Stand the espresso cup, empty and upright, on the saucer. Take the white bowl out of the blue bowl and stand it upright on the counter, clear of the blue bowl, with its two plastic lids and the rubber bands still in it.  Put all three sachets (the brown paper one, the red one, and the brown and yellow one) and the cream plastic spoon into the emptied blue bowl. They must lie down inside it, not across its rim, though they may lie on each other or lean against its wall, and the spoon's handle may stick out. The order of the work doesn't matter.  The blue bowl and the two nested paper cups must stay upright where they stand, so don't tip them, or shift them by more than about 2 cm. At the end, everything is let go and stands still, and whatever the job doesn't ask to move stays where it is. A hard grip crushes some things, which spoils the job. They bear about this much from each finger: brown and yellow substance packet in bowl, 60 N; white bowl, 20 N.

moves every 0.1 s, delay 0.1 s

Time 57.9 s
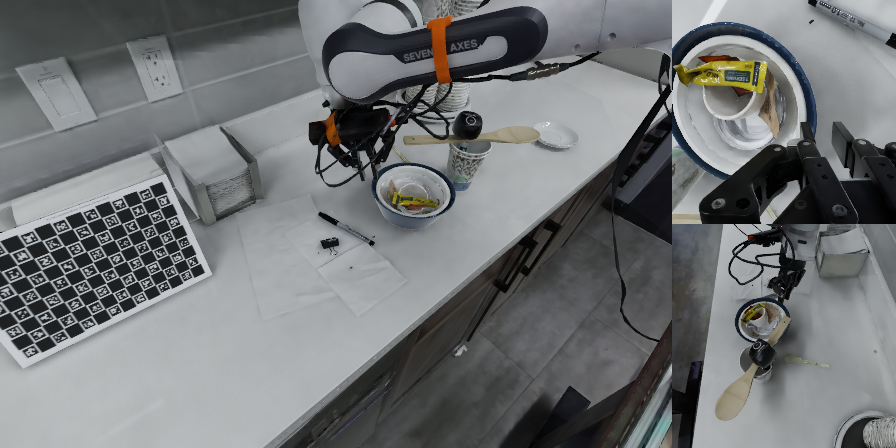C547 R521623397528596496405528516024e603538338

R502502499
R502500498
R502497498
R502496497
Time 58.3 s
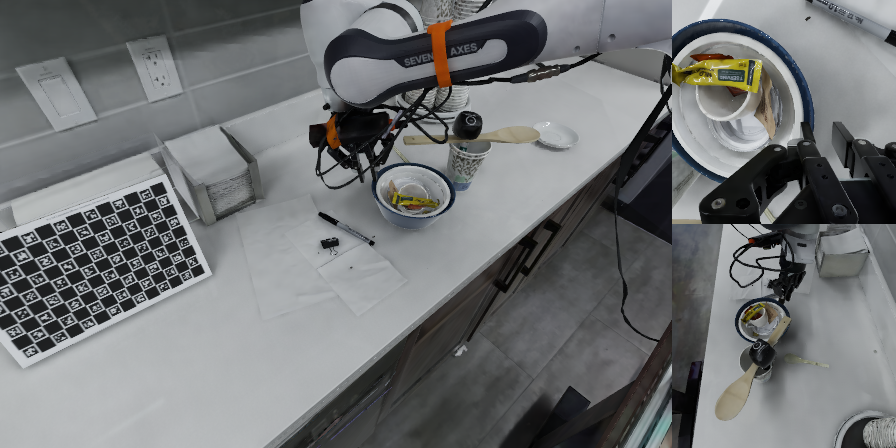C547 R520624398527596497405527516024e603537338

R501497497
R500499497
R499500498
R498501499
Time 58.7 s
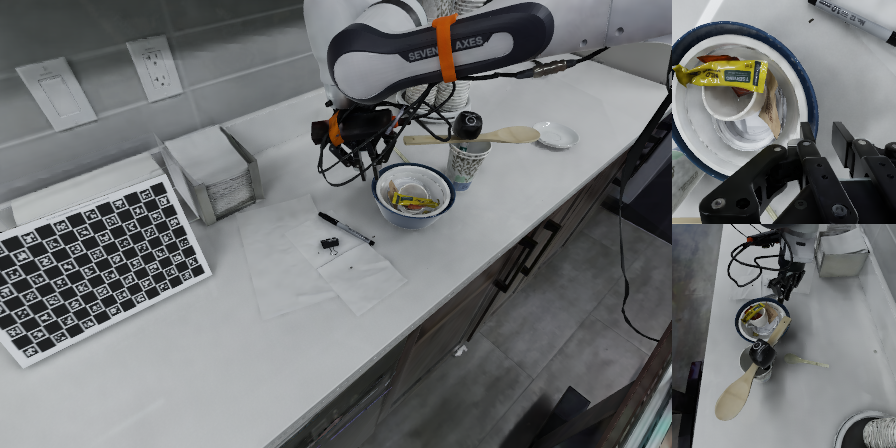C547 R521623397526596496405526516024e604536338

R498502500
R498501500
R498501500
R498501500
R498501500
R498501500
R499501501
R499501501
R499501501
R499501501
R499501501
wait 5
R499504501
R500509501
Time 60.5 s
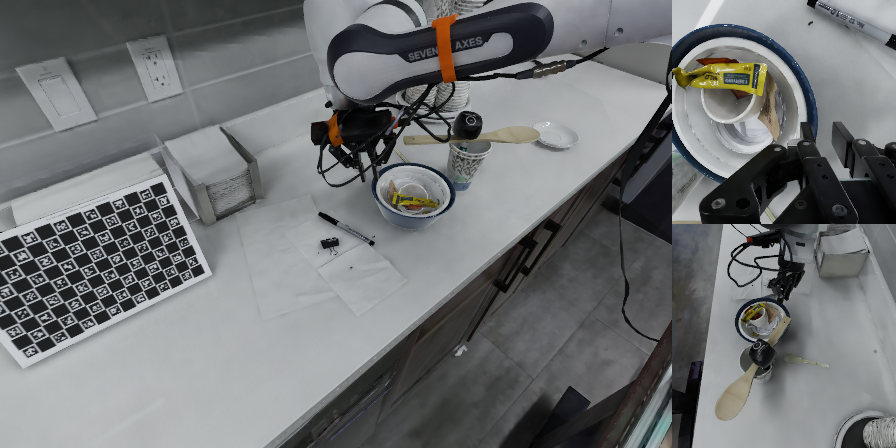C547 R521623397526597496405526516024e604536338

R500513501
R501515500
R503515500
R504514499
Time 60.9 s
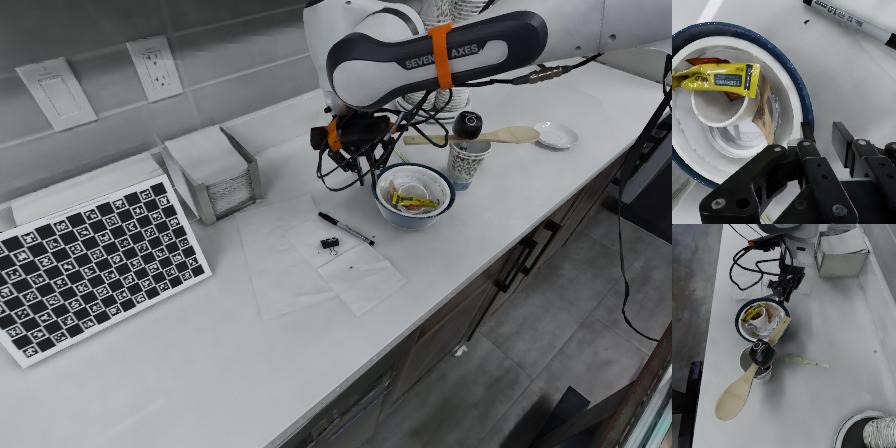C547 R520626397525597496405526516024e604537339

R506513499
R507512499
R508513498
R509514498
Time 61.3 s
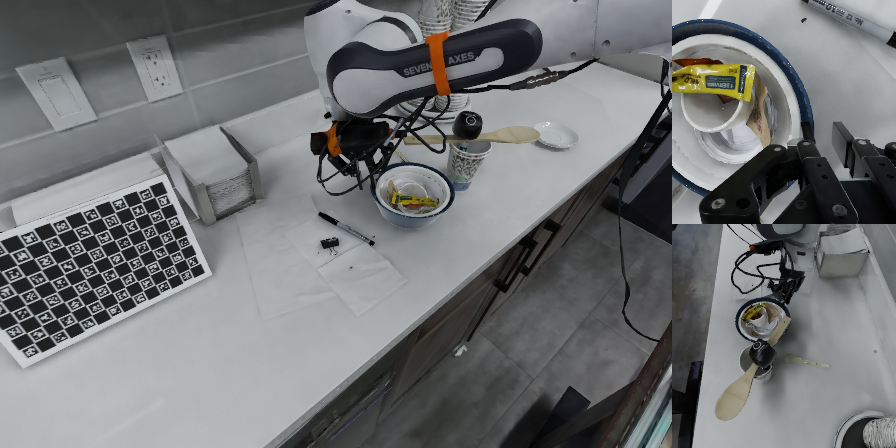C547 R520629397525597495405525516024e603538339

R509514498
R511515497
R512518496
R513518496
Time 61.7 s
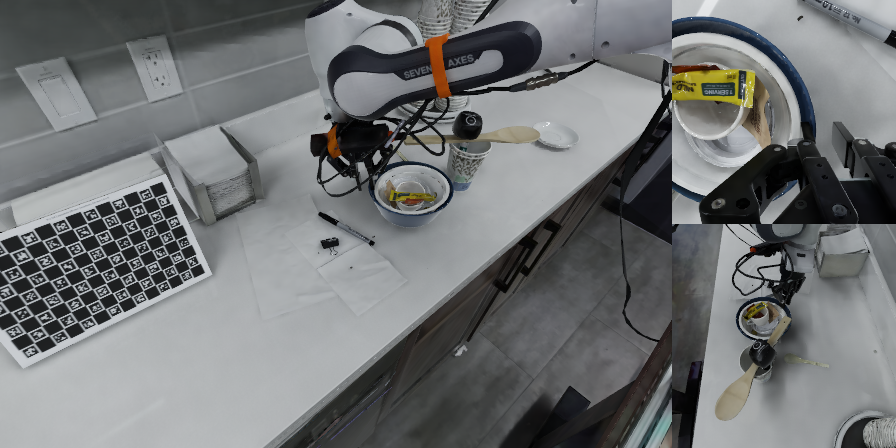C547 R520630398524597496404524516024e603538339

R514516496
R512512496
R511509497
R509507497
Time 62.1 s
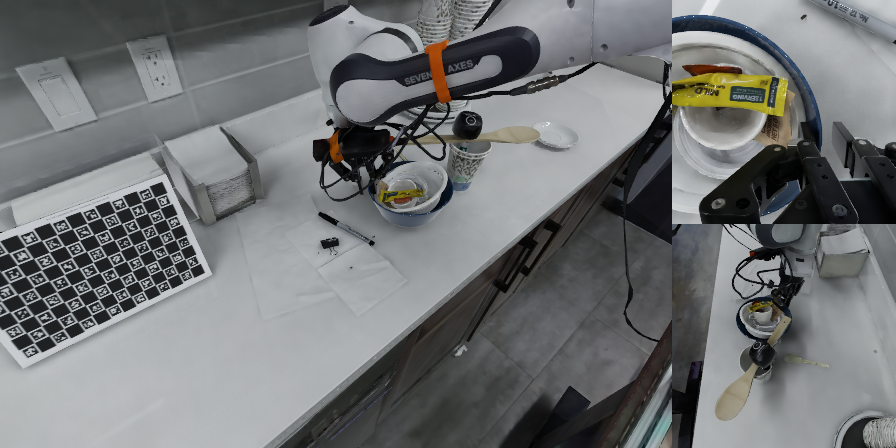C547 R521633398525597495404525516024e604538339

R508506497
R508506497
R508505497
R507503498
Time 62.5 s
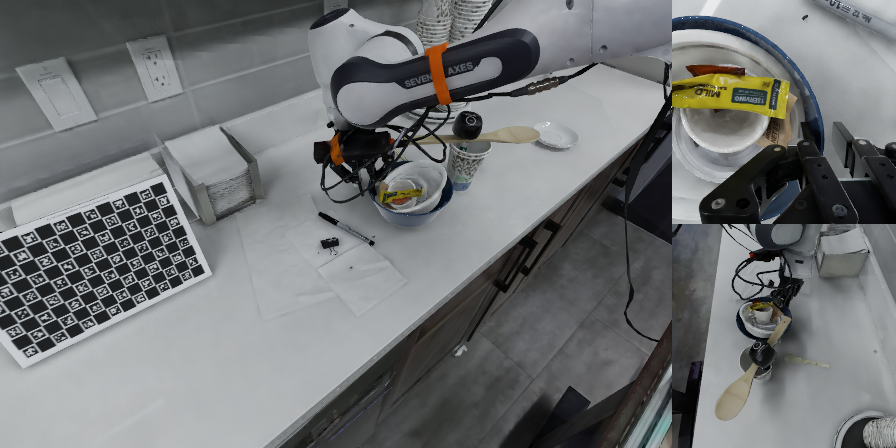C547 R521634397525597495405525516024e604538339

R506501499
R505499499
R504499499
R503498500
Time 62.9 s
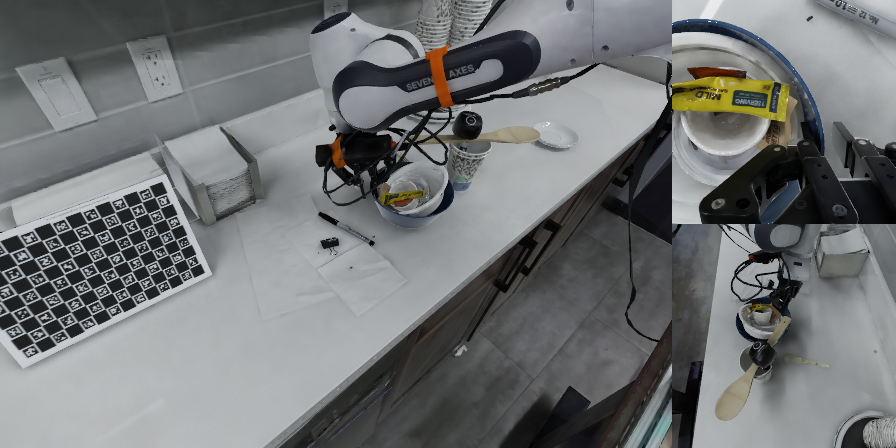C547 R522635397525597495405526516024e604537339

R502498500
R502497501
R502497501
R501497501
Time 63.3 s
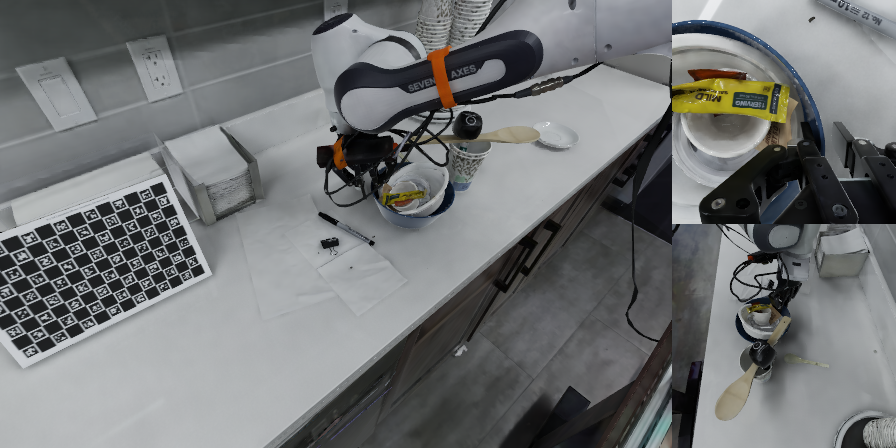C547 R523635397525597495405526516024e604537339

R501498501
hold
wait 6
R497487500
R495475501
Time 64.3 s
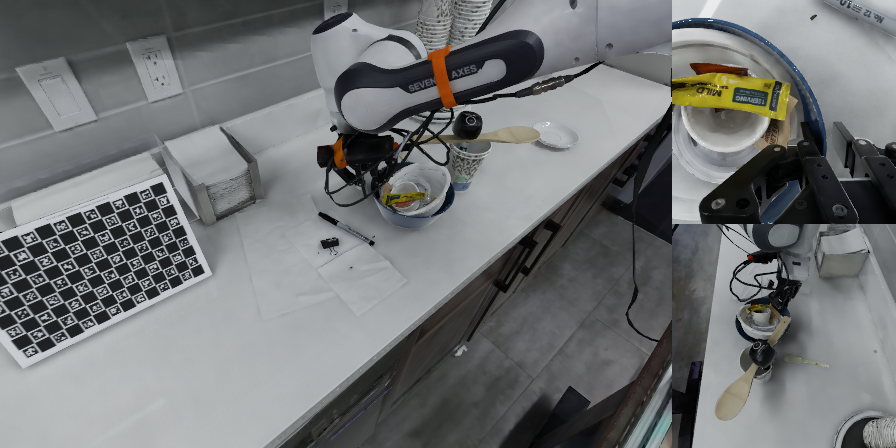C547 R523634397526597496405526516024e604536339

R494462501500501501500
R493454502500500503500
R501448500502500509500
R509445498504500515500
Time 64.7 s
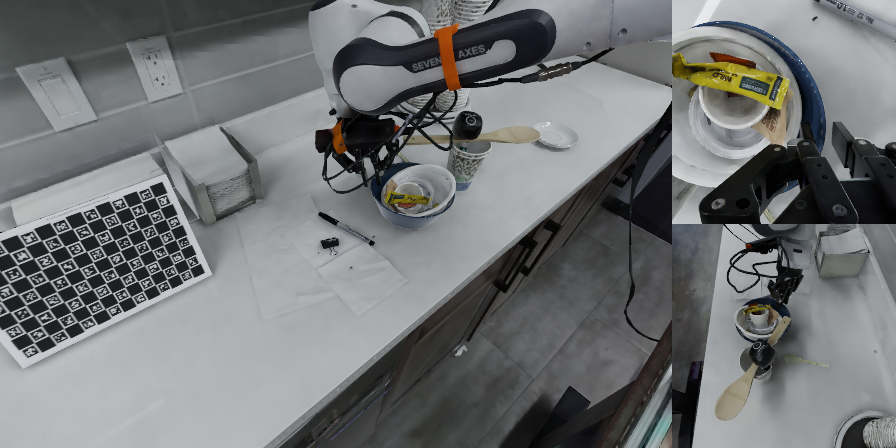C547 R522624398525597498405525517024e606532337

R525457492504500518500
R541470486504500519500
R545485482502499516500
R553499475501498515500
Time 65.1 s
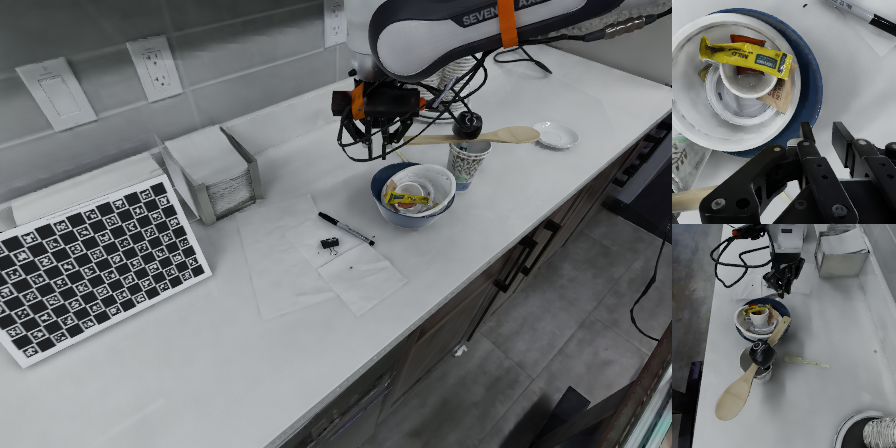C547 R525610400510599506402508520024e617518332

R554508472501498515500
R551507474502497516500
R551503476504497517500
R550499477505498517500
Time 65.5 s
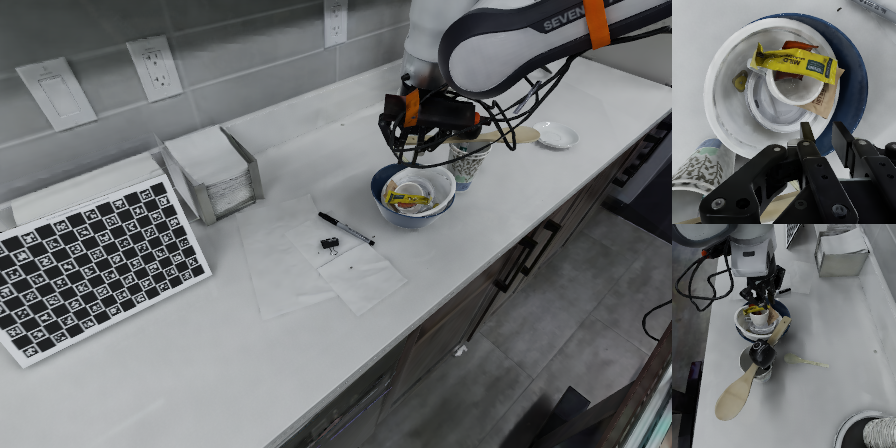C547 R540612395497600509402495520024e632505322

R546496479505498516500
R534495483504498512500
R528494487504498511500
R521494491504498510500
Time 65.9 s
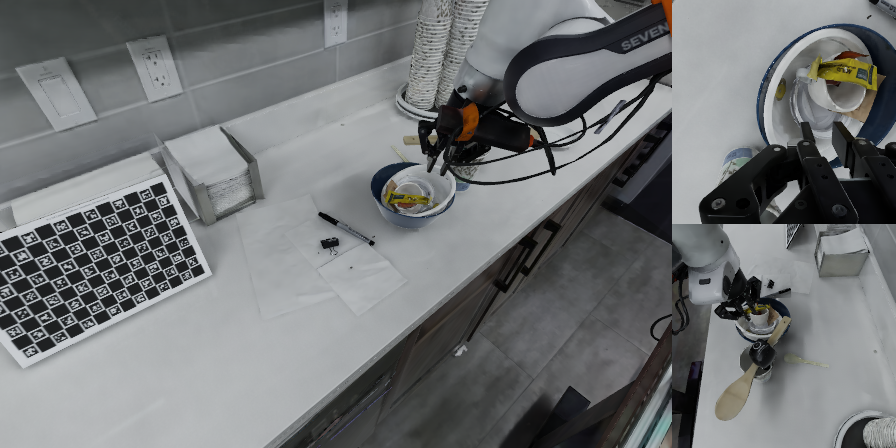C547 R553613390485598513403483519024e643498311

R518495494503498510500
R515494497503498509500
R512494499503498508500
R509493501503498507500
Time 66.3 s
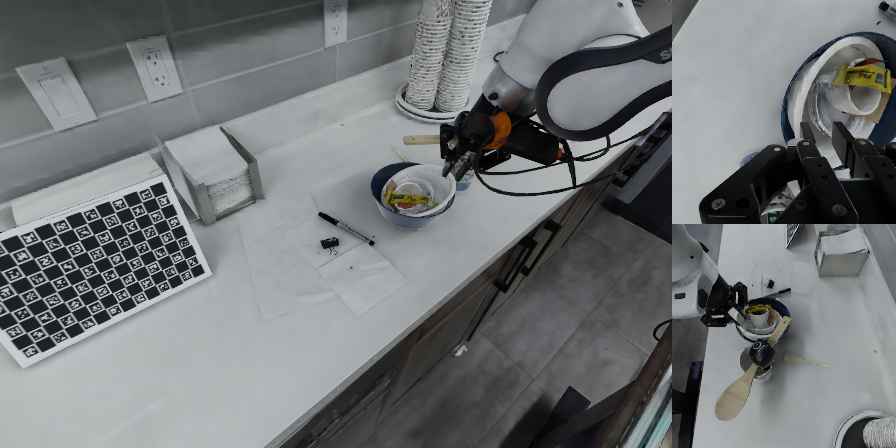C547 R559613387478596515405475519024e648496305

R506493501503498506500
R505493502503498506500
R504493502503498506500
R503493502503498505500
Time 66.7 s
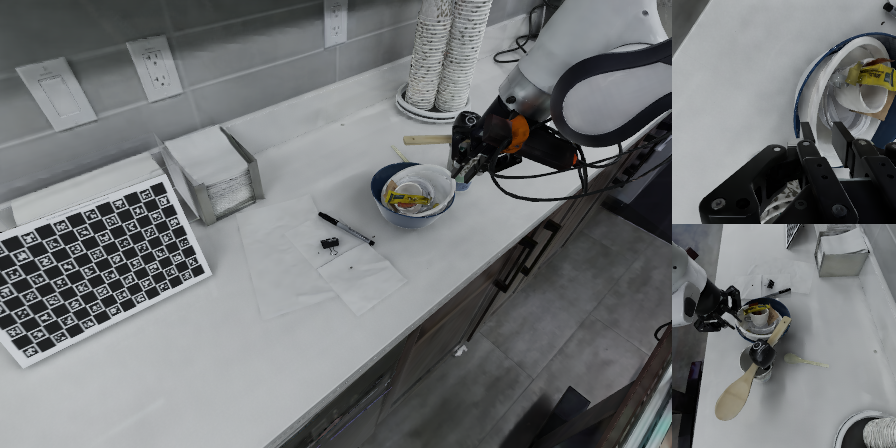C547 R563613386474595516406471518024e651495302

R500493503503498504500
R497493503502498503500
R494492504502498503500
R493493505502498503500
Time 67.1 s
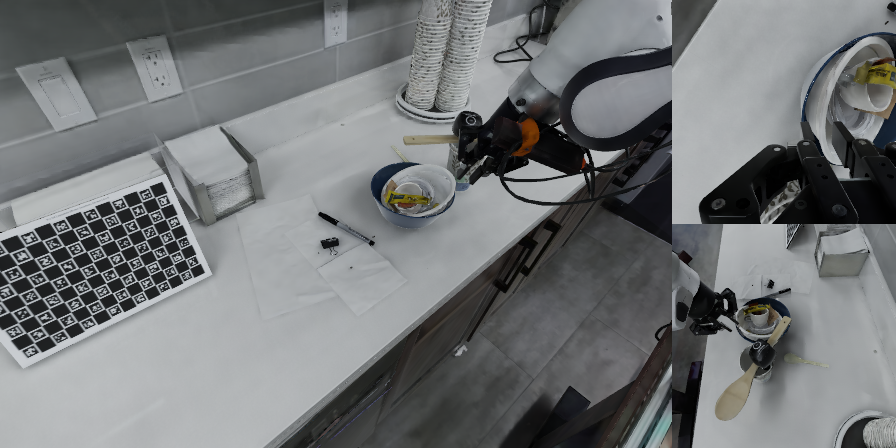C547 R565613385473595517406470518024e652494300

R492493505502498503500
R492493505501498503500
R493494504501498502500
R494495503
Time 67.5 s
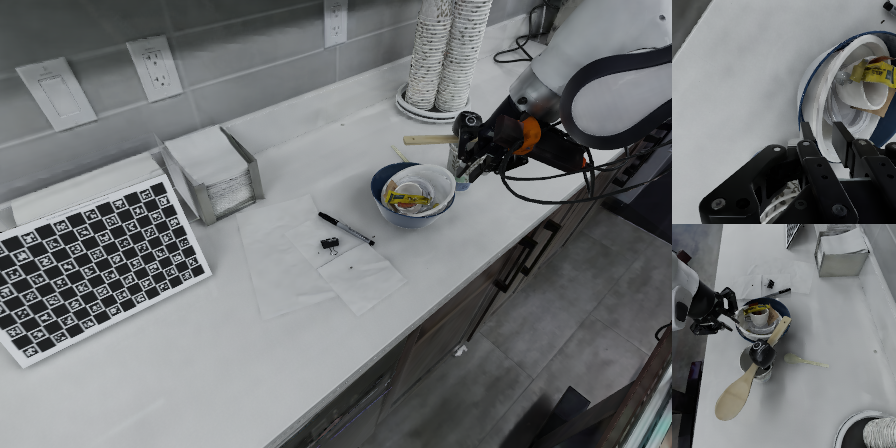C547 R565612386471594518407468517024e653494300

R495497502
R496498501
R497499501
R498500500
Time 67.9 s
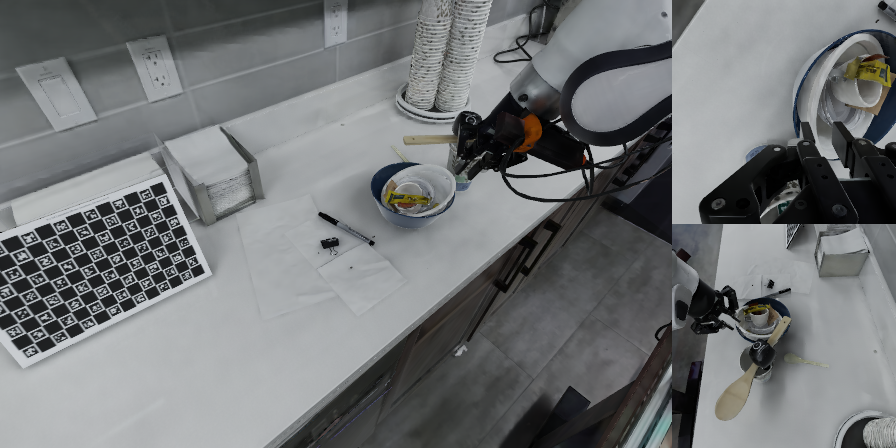C547 R564611386470594519407467516024e653494300

hold
R499502500
R500502500
R500502501
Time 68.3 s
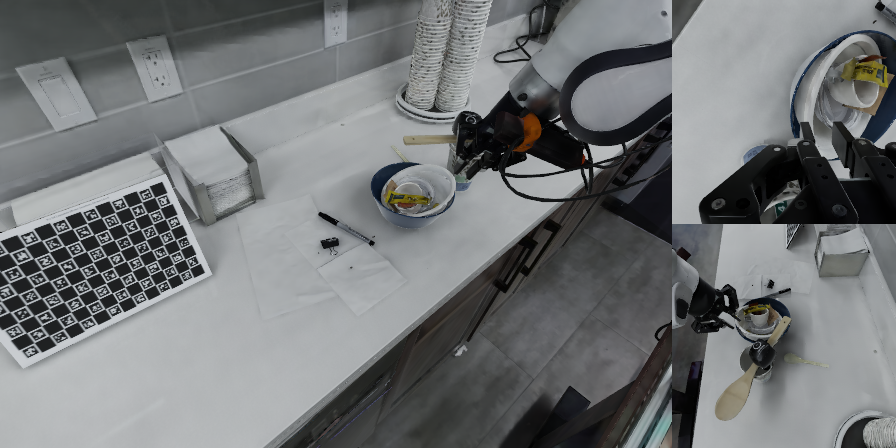C547 R563611386470594519407467515024e653494300

R500502501
R500502501
R500502501
hold
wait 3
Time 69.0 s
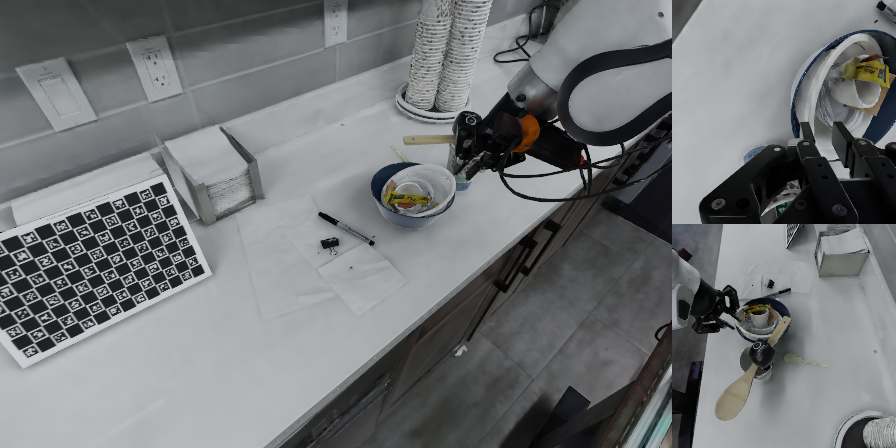C547 R563611386470594518407467516024e652495301

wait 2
R499509500497501502500
R497517501495502503500
R497517501495502503500
R495518504497501502500
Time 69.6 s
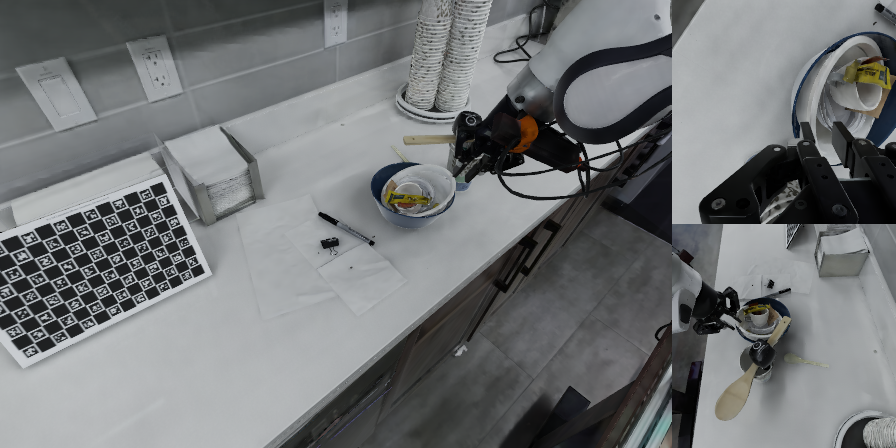C547 R563613386469594516408466518024e651495302

R494517506
R495512506
R495511506
R495510505
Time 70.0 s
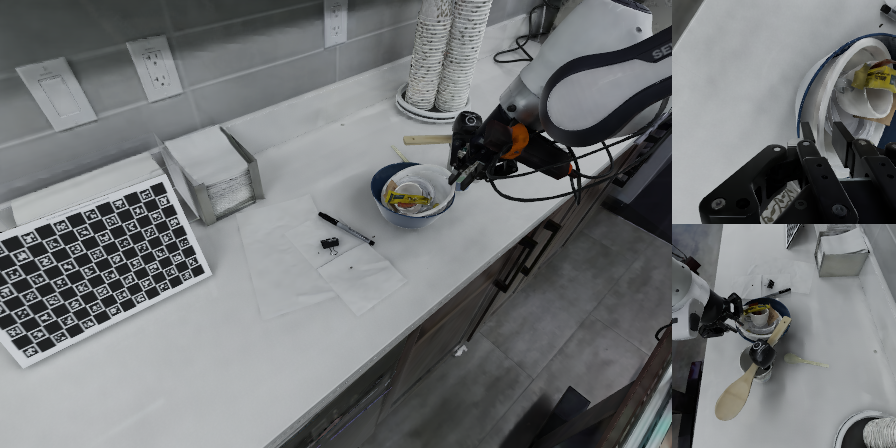C547 R562618386469594513408467521024e649495305

R494510504
R494510504
R493510503
R493510504
